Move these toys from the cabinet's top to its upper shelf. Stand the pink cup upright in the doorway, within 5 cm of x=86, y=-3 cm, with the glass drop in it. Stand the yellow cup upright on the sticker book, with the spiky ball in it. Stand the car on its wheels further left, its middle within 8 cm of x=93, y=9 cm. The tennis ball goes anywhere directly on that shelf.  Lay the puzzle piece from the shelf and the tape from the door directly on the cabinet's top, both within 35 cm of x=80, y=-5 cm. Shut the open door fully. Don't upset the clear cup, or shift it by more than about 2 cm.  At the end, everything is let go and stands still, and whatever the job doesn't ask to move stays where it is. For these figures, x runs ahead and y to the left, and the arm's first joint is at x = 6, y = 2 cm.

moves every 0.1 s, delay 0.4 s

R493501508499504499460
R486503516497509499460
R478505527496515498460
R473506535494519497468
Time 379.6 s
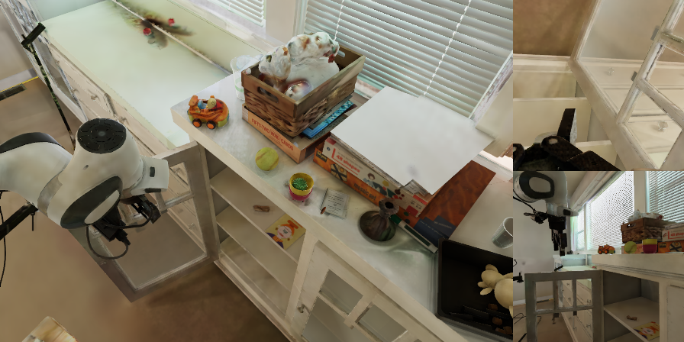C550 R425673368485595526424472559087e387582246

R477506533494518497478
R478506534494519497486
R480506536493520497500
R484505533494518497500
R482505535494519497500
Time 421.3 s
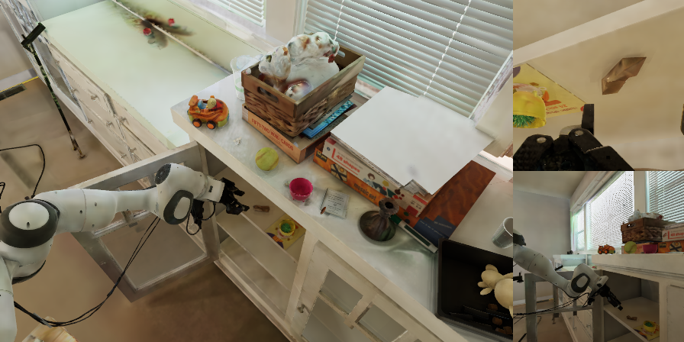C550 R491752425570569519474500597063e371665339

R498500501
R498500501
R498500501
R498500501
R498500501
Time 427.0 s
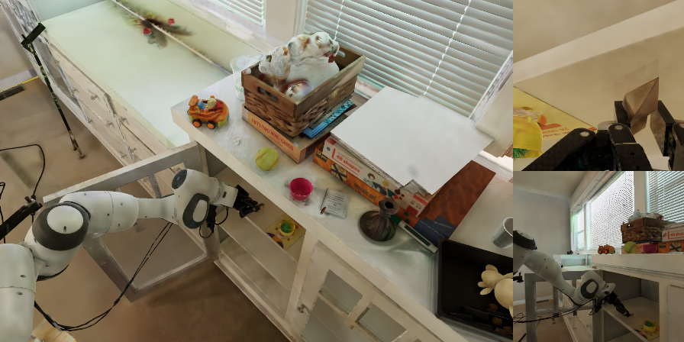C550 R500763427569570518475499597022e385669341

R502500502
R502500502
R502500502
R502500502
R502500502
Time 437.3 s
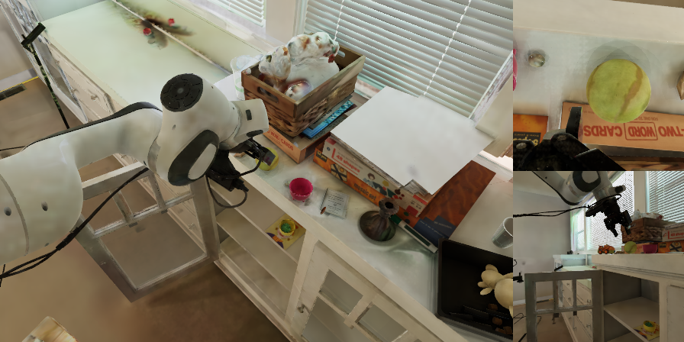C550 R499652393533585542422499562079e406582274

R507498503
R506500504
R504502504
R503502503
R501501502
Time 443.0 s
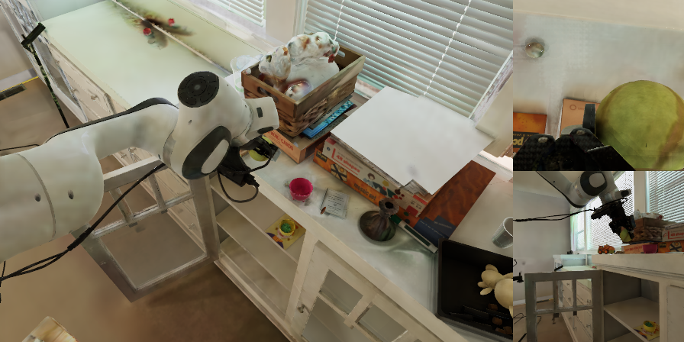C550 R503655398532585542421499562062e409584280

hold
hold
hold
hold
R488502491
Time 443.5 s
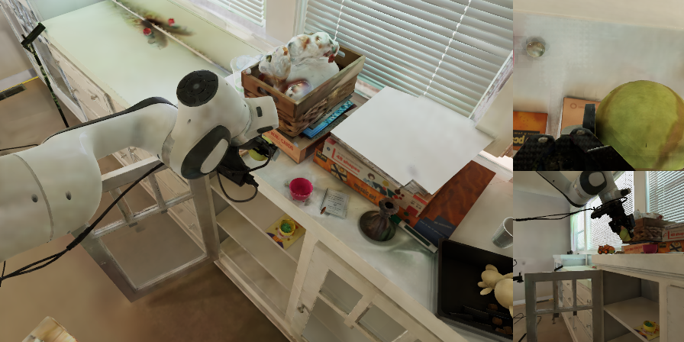C550 R503655398532585542421499562062e408584279

R477503481500499499490
R475502479
R471508475501498499490
R470514474
R469521473502498499490
R477517480502499498490
R483523486503499498490
R488529491503499498490
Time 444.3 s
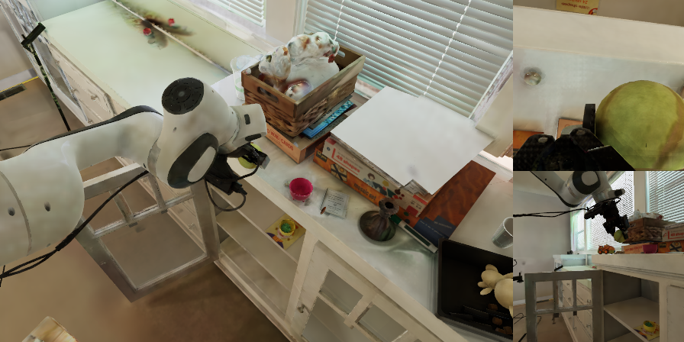C550 R495657391530586540420500560062e405582273

R489538493503499498490
R494530496503499498490
R497532500503500498490
R502534503503500498490
R504541506503500498490
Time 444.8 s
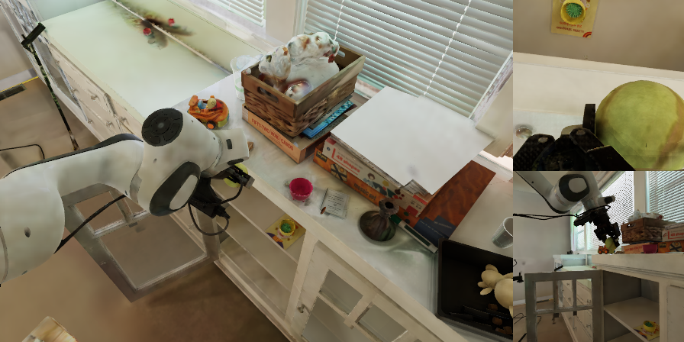C550 R487668384530586541419500559062e401581268

R506534507
R506537508
R507538509
R506543509503500498490
R507534509
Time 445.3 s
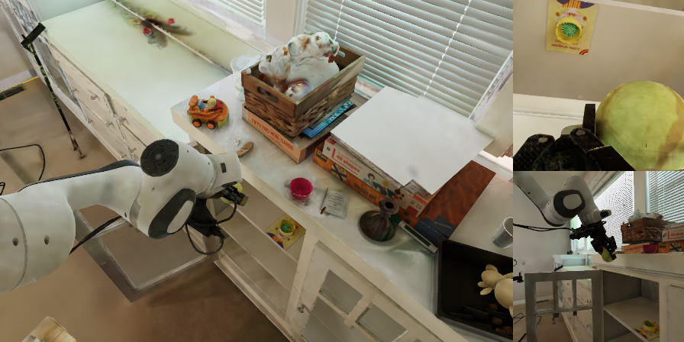C550 R484682382530586542419500559062e403582270

R507536508
R508538508502499498490
R508543508502499498490
R508534507502499498490
R509537509502499497490
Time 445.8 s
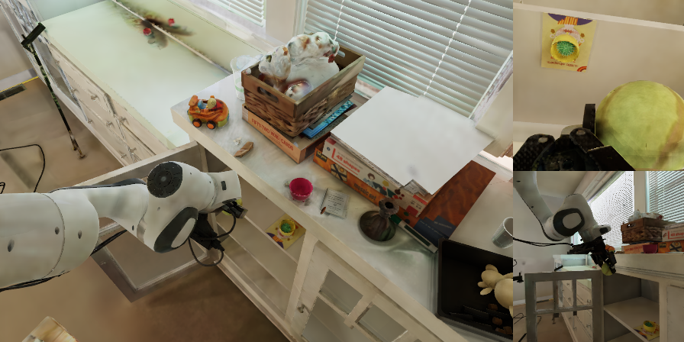C550 R483697383530586542420499559062e407584278

R512539509502499497490
R514544509503499496490
R514536507502500497490
R517538511503500496490
R520539515504500496490
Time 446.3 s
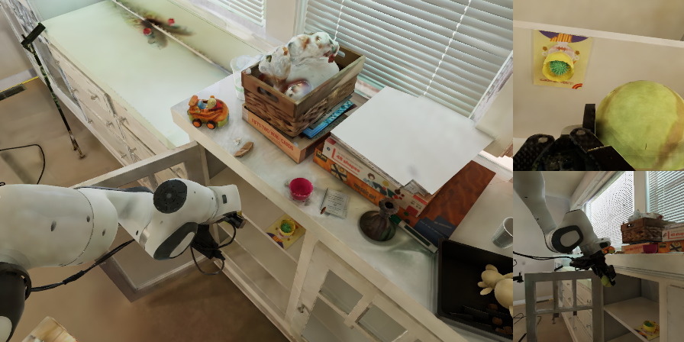C550 R482710384530585543419499559062e412587287

R522543519505500496490
R522535517504500496490
R525537520505500496490
R528537524506500495490
R530540528508500494490
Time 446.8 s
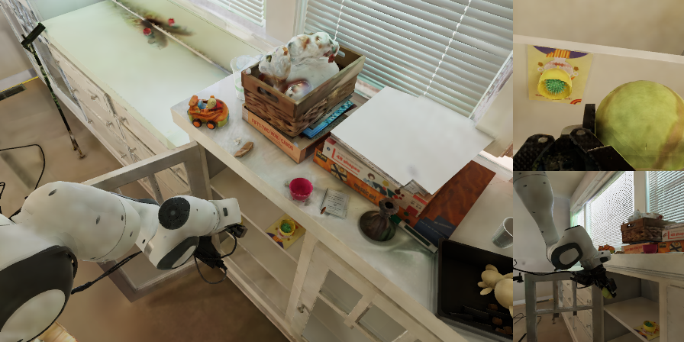C550 R483724385531584544419499559062e420594296

R527533524507500495490
R529535526507501494490e531546527
R532534529508501494490e529550527
R535535532510501493490
R531529526508502494490
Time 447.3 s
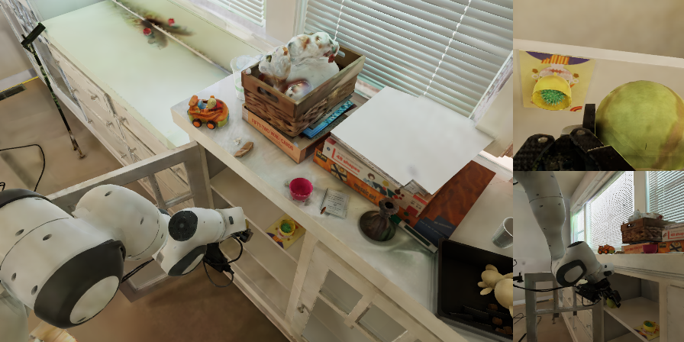C550 R488737390535581548419500559062e430605305

R533529528508502495490
R535527532509502495490
R538525536509502494490
R541524539509503494490
R543522541509503494490
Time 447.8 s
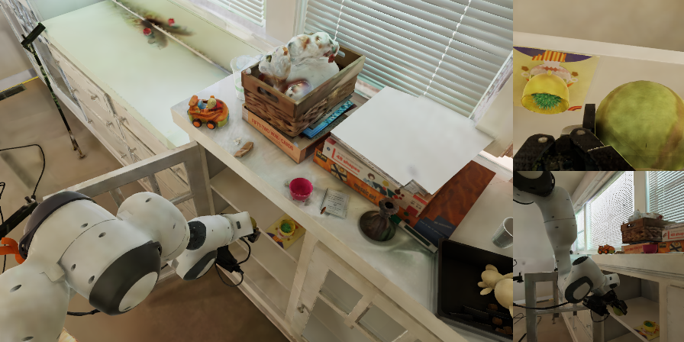C550 R494747398538575553419500558062e438619312

R540519539508502494490
R540516541508502494490
R540515542507501494490
R537514538506501495490
R538515539506501496490
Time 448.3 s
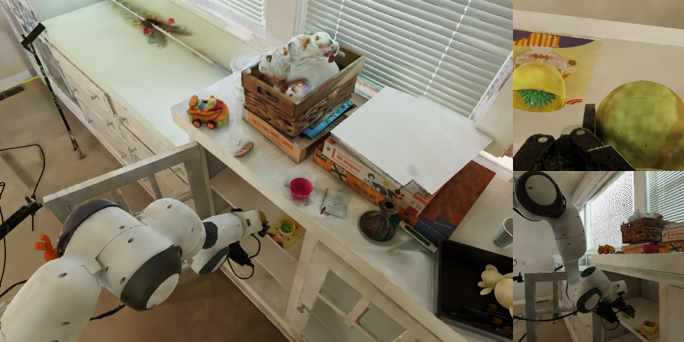C550 R504753410542569559419500559062e442632317

R539516540505501496490
R537515536505502496490
R535515535505502496490
R533515531505502496490
R531515527504502496490
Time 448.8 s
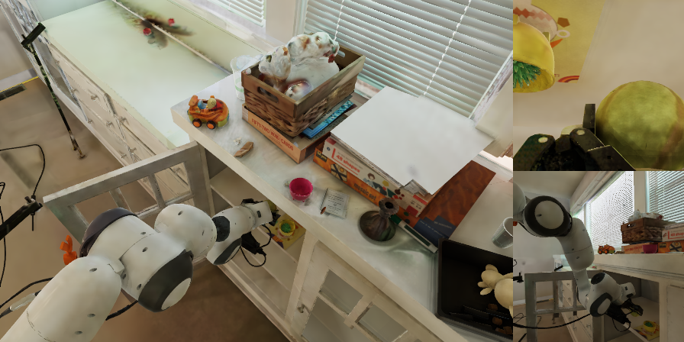C550 R514755423545564563419499558062e444646321

R529514522504502497490
R526513517503502497490
R521511510503502497490
R518513506502502498490
R516515503502502498490
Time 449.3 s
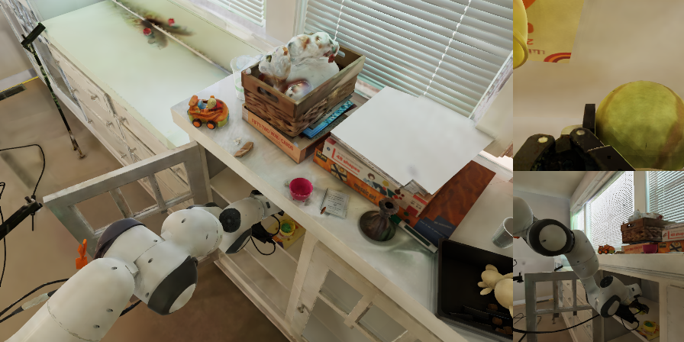C550 R521757435546560566419499558062e444659323

R515517502
R515517501
R515517500
R515517500
R514514498
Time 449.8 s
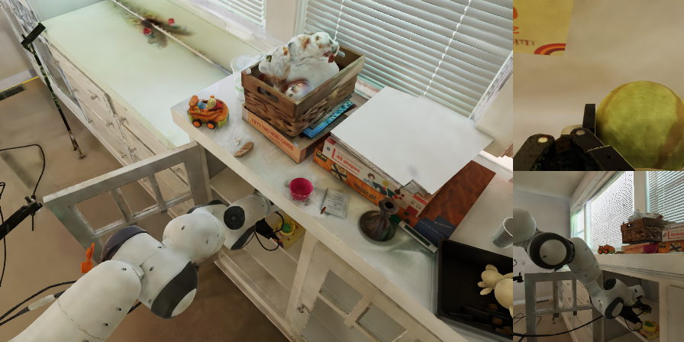C550 R524759439547558567419499558062e443668324

R513512497
R512510495
R511509494
R511508494
R511508493
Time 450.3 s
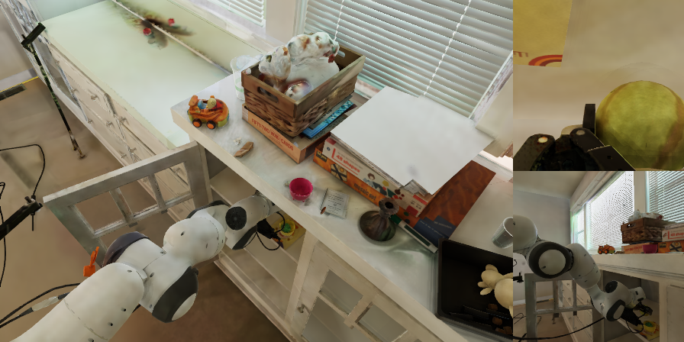C550 R525762441547557567419499558062e442673324

R509508494500501499520
R507506495501501500520
R505503496501501500520
R503500498501501500514
R500499500500500500505
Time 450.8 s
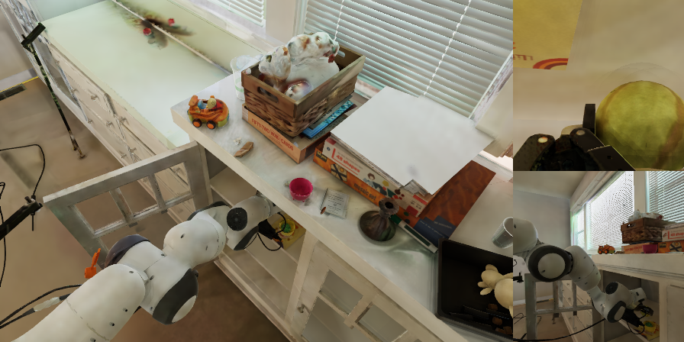C550 R527763440548557567419500559062e442676324

R499499501
R498499500
R498500500
R498500500
hold
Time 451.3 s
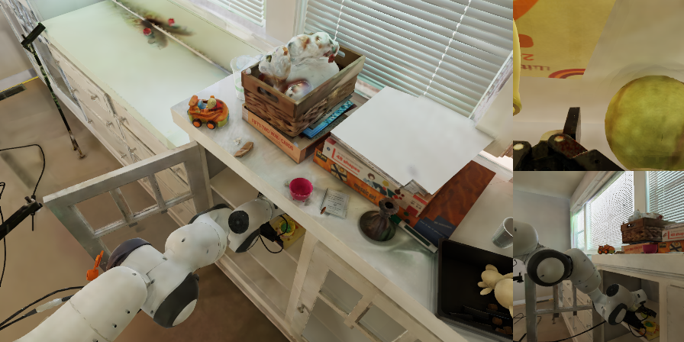C550 R529764439549556567420500559082e442678323

hold
hold
hold
hold
hold
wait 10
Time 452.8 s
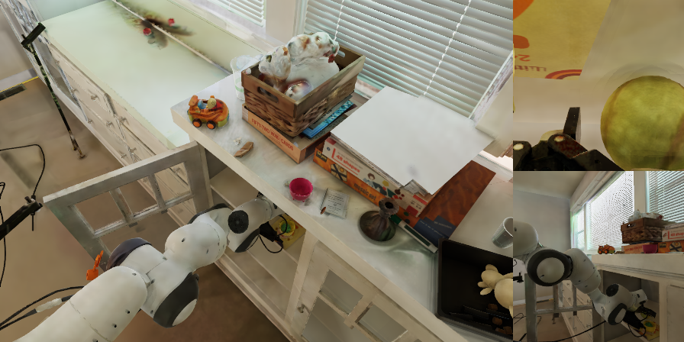C550 R528764440549556567419500559082e442678323

hold
hold
R491494490
R481487481499500501500
R479485479
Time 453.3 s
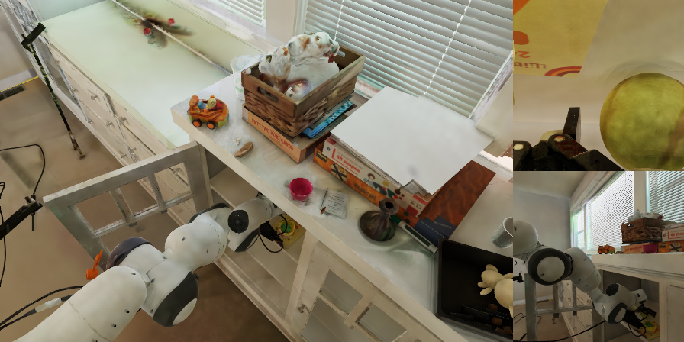C550 R528764439549557566419500559082e443675323

R474481473498500502500
R470478468497500502500
R466477463497500503500
R471480467497500502500
R471481464496500503500
R471482461496500503500
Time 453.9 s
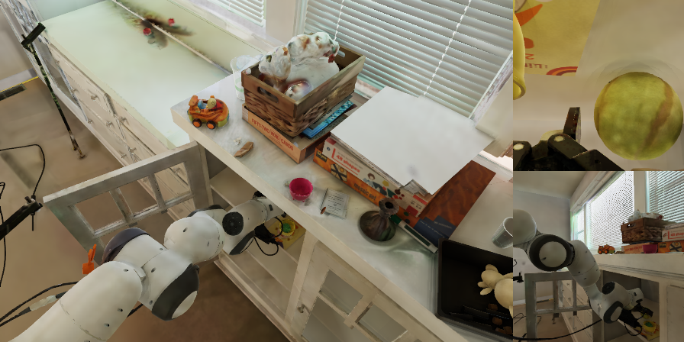C550 R522761434548558566419500559082e444664323

R469481458495500503500
R475483465496500503500
R475481465496500503460
R475479464496500503460
R473478461496500504460
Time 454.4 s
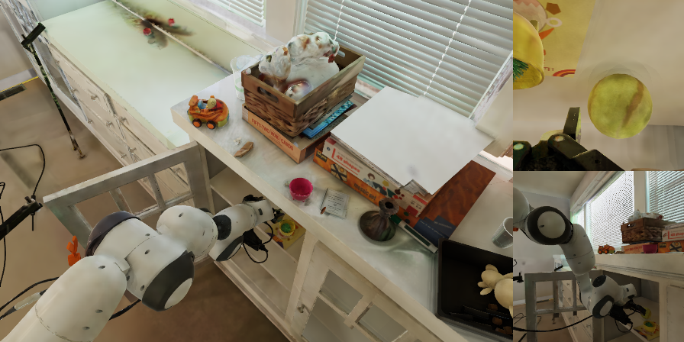C550 R512756422546563563419500559082e444646322

R478480469497501503460
R474471463495501505469
R470463457492501506478
R468451453490502509488
R467440450488503511500
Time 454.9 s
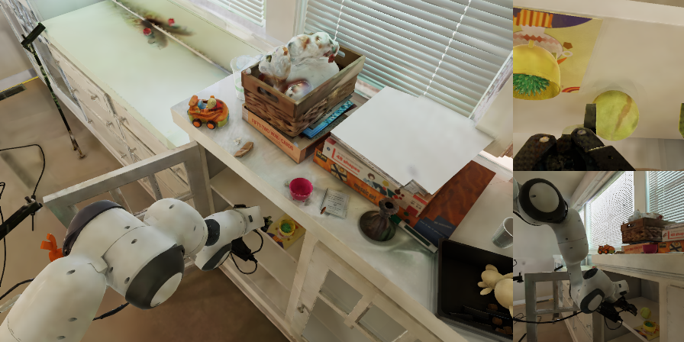C550 R503751409542569559419500559051e441629317

R473427455490508513500
R479419459493512514500
R486437474496510510500
R492435482500514510500
R499434486502519511500
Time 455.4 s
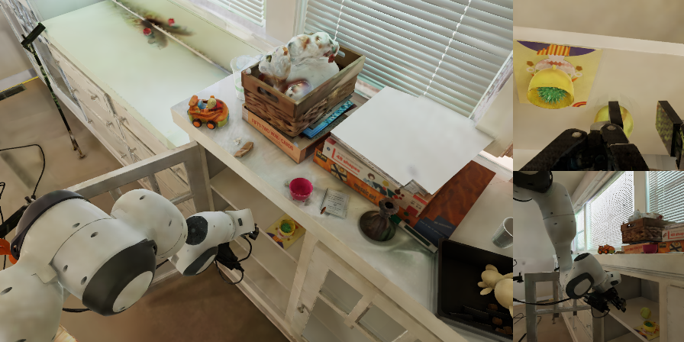C550 R493738393536580548421499561030e432609307

R505428492503523512500
R508421497505526513500
R510417500506526512500
R513417500506527512500
R517416500505527511500
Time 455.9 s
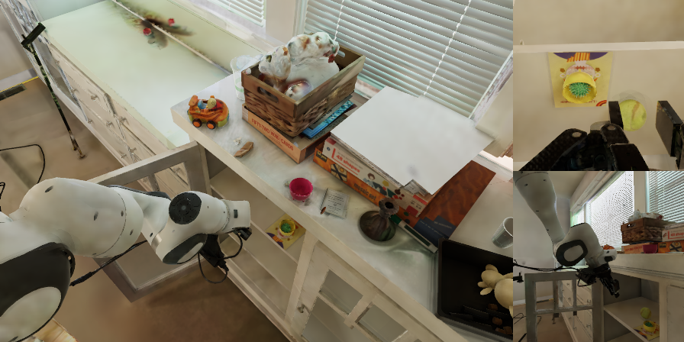C550 R489716381532587538433492574030e415591292

R520415501505527510500
R523415502504528509500
R525417503504528508500
R529426505502528508500
R533434507500529507500
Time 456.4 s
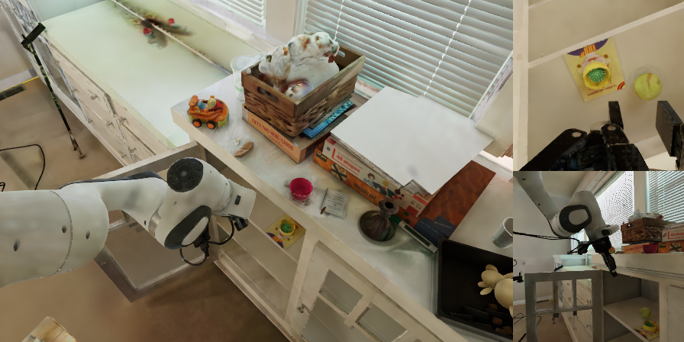C550 R490691377526591533462478590030e407583275

R537446509498529506500
R539454513497530506500
R542463517496530506500
R544469521495530506500
R545475524494530506500
